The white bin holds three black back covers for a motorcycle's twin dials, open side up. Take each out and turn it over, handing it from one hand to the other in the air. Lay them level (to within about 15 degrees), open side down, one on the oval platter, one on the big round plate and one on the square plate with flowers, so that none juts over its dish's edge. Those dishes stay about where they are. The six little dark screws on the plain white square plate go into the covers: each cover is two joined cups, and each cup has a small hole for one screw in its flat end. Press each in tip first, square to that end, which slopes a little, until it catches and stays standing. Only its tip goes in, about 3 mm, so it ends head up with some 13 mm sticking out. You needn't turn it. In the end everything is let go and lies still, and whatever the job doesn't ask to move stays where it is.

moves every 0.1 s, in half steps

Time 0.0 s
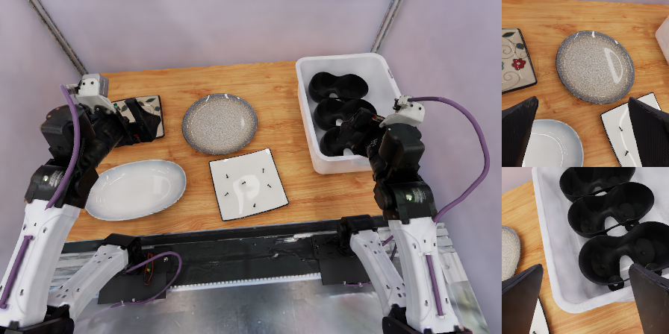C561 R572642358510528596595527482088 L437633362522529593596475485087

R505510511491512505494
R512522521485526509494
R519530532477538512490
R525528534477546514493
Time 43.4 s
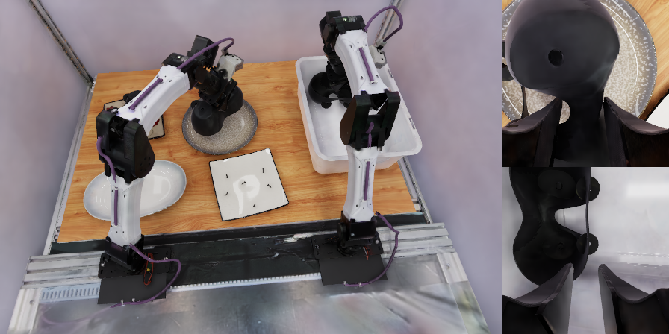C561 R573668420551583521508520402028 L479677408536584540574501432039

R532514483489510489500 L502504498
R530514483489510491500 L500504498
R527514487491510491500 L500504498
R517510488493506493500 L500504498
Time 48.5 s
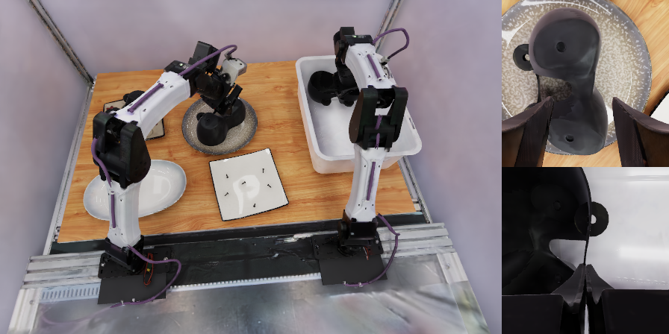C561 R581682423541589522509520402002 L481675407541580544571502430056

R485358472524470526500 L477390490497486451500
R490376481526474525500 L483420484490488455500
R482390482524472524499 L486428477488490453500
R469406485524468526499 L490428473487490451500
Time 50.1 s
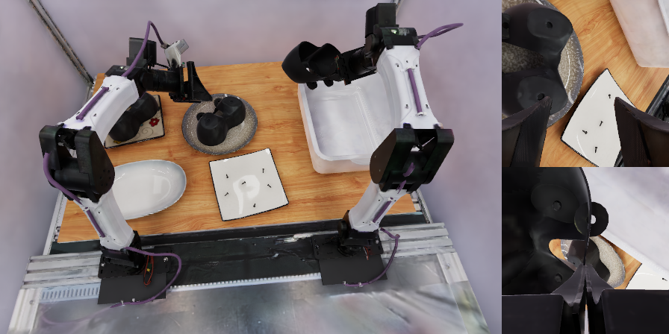C561 R558645406485582556532557424002 L468659400575552540566438458060

R401438501539468530499 L486416477494494453500
R395438502541468532499 L484410478495494451506
R391434504543466534499 L484408478495494449506
R401438505539470534499 L486416477496496455500
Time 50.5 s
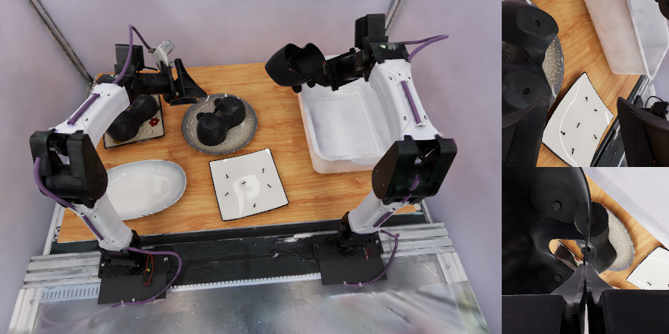C561 R546644402470574560534567434002 L466654398581541542556424467065

R395438502541468536499 L482412474494494453500
R391436502545466538499 L480408474495494451500
R407440503541470534499 L482416474498496456500
R402436499543468536499 L478412474496494453500
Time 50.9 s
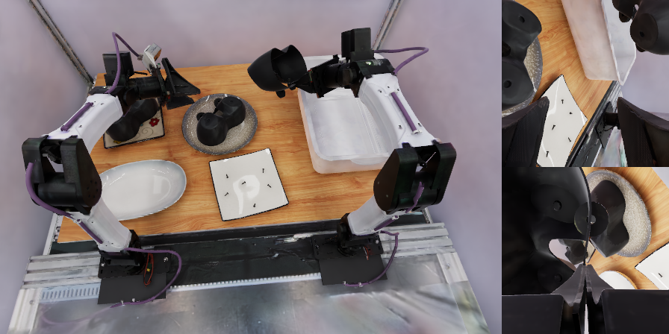C561 R534645400455565561533576444002 L463650396584530545543413476065

R398430500544466540499 L478408474497494451500
R412434500541470536499 L482416474498496460500
R402434495543466538499 L476412474498496458500
R400430495546464541499 L475408471498496456500
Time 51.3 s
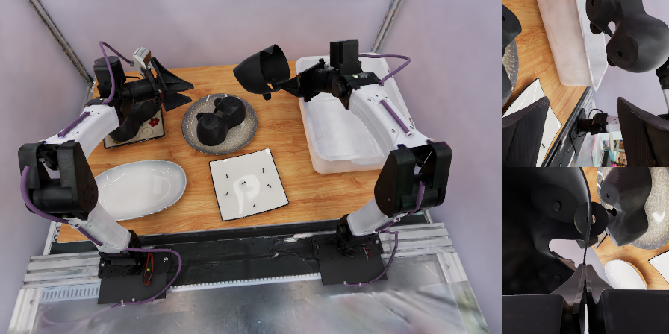C561 R523646399441553561529584455002 L460645395586517548528405485065

R416432494543468536499 L479420472500498462500
R409432487545464538499 L475416469498496460506
R405430489546462541499 L473412469498494458506
R420438492541468534499 L477422468499496464500
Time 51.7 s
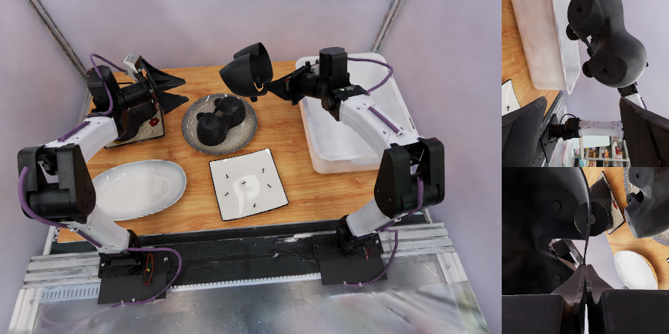C561 R513645397428537559522592468002 L457641393585505552510401493070

R417448488539464536499 L487420473498498462500
R427452491539466536499 L500420478500500462500
R435454490537468534499 L504428478499500466500
R443456487533470531499 L513440485497500470500
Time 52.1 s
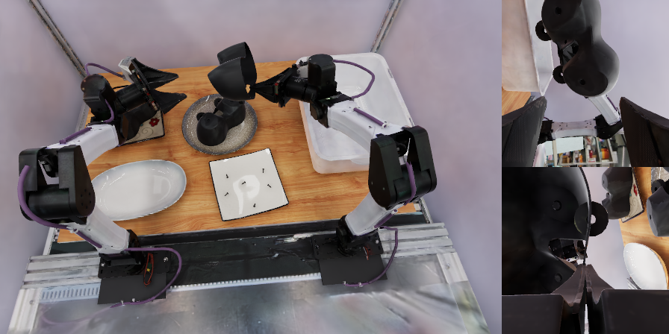C561 R504646397419524553514597478002 L456635391584494553495400497071

R455450486532474527499 L521450494496500474500
R463448486532476525499 L528458497498502478500
R467454487528478521499 L526470500498502480500
R469462485524480518499 L518478504496500484500
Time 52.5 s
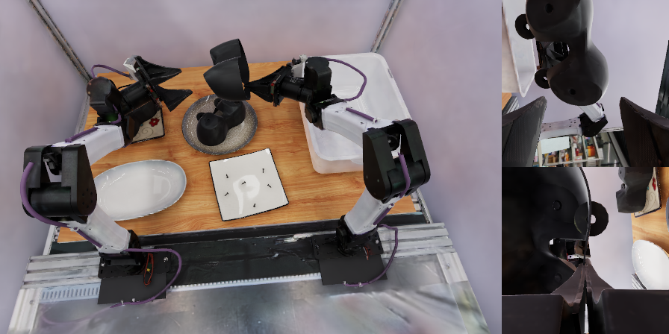C561 R500644397414513549508599487002 L461630390584487552486401499071

R473468485523480516499 L514480505496500484500
R473470483521482516499 L514478503497500486500
R475472486521482516499 L516478503497500486500
R477472486519484514499 L512480503499498488500
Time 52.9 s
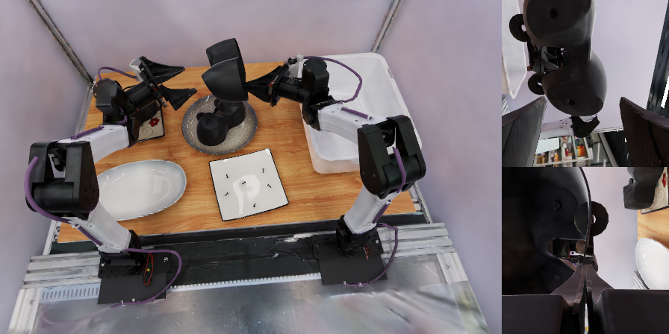C561 R498643397412509546504599490002 L463630391584484552481402501071

R481472486517486512499 L506480501501498490500
R485472487515488509499 L500482500501498492500
R487472487513490507499 L498484500
R487476489513490507499 L498488500
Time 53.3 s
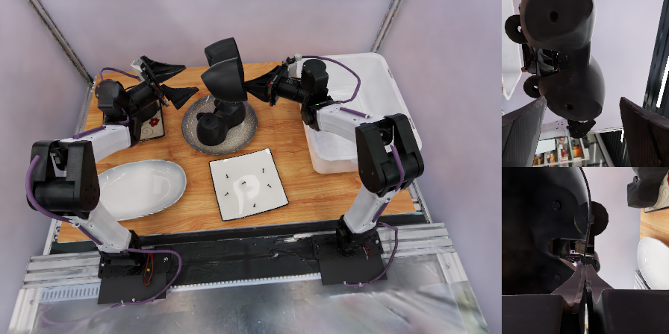C561 R497643397411506545503600492002 L464629391584482552478402502071

R487478489511490507499 L498488500
R489478491511492507499 L498490500
R493482493510494505499 L500492500
R496482498508498503499 L500496500
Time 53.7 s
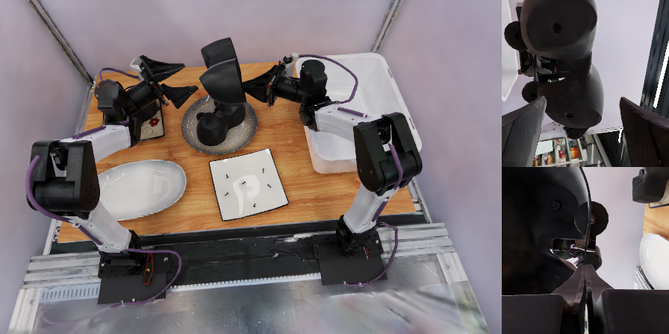C561 R496642395409503541501600495002 L464628391583481552477403502071

R500486500506500503499
R500490504
R502492504
R500496504
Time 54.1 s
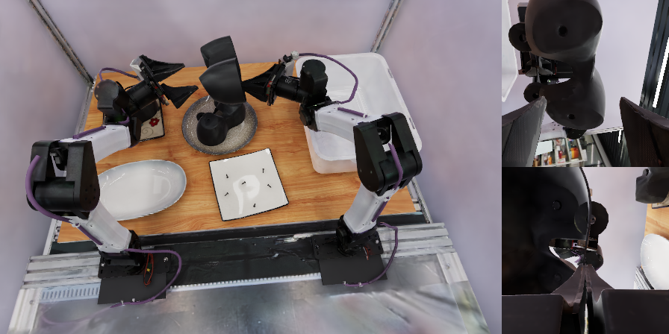C561 R496641395409501541500600497002 L464628391583481553476403502071

R502496504
R500496504
R500496504
R502496504
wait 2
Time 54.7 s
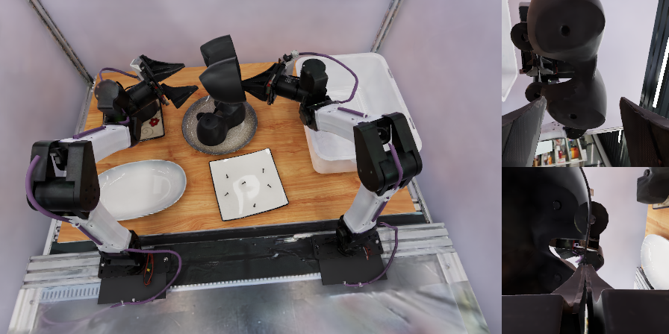C561 R496640395409501541500600498002 L464628391583481552476403502071

hold
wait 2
L523492510496502502500
L546486520492504501500
L544486522492502501500
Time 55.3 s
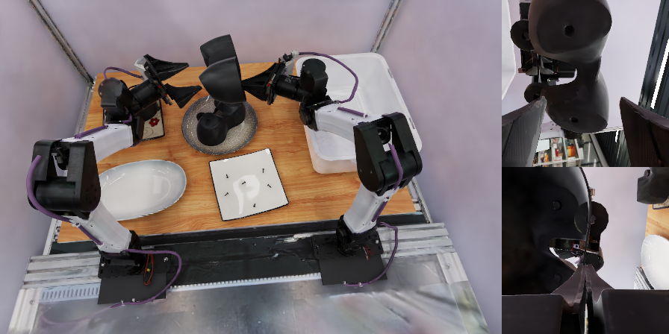C561 R496640395409500541500600498002 L468627392584482551476403505071

L540482524
L530488523
L532486523502494502500
L538484520504496502500
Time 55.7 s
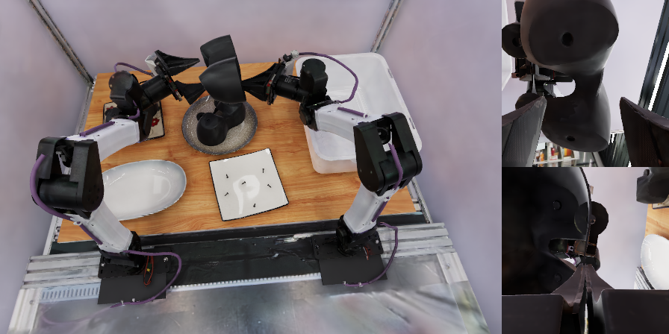C561 R496640395409501541500600497002 L474626394584483551476403508071

L527484517504496502500
L519486516506496503500
L515484515506496503500
L517484514506496503500
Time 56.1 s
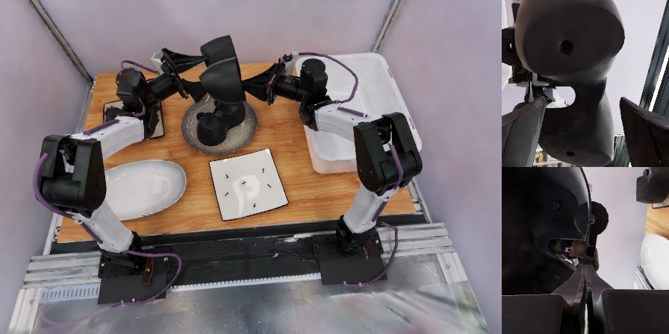C561 R496640395409501541500600497002 L478626395584484551476403508071

L515484509506498503500
L515484509506498503500
L513484509506498503500
L517482512506498503500
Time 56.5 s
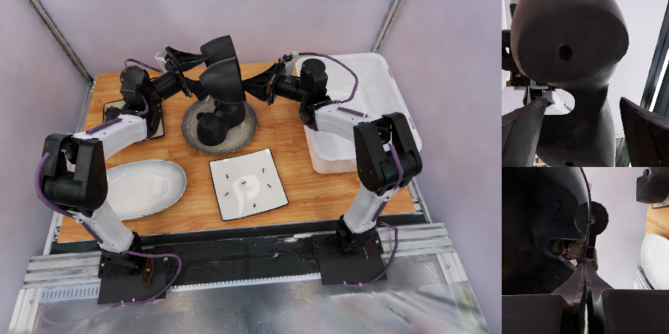C561 R496640395409501541500600497002 L480625395584484552476403509071

L515484509506498503500
L509486509506498503491
L503488506506496503491
L499488506508496503493
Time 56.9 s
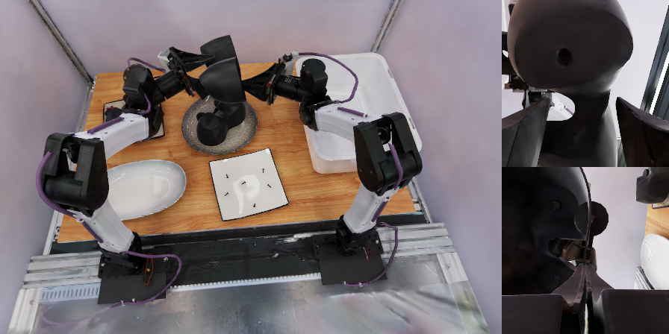C561 R496640395409501541500600497002 L482625396584484552477403509063

L499486506508498503500
L500486504508498503500
L500486502506500501500
L500492502504500500460
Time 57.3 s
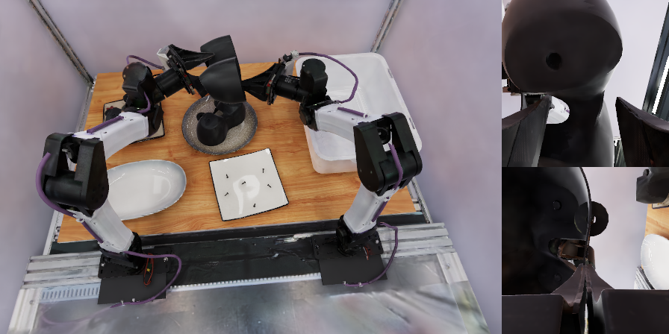C561 R496640395409501541500600497002 L482624397584484552477403506063

L500496500502500500460
L500498500502500500460
L500496498502500500460
L498496500502500500460
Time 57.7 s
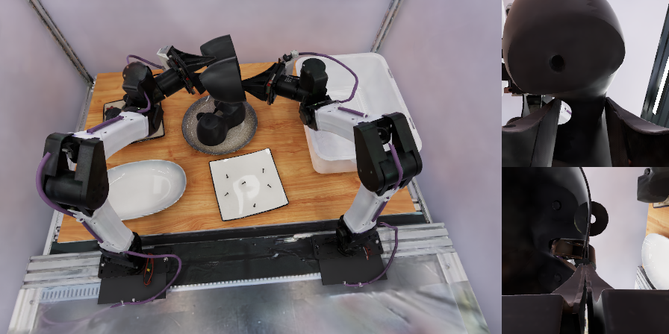C561 R496640395409501541499600497002 L482624397584484552477403506041

L498496500502500500460
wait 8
R500502498500500500527
R500502500500500500527
R500502500500500500524
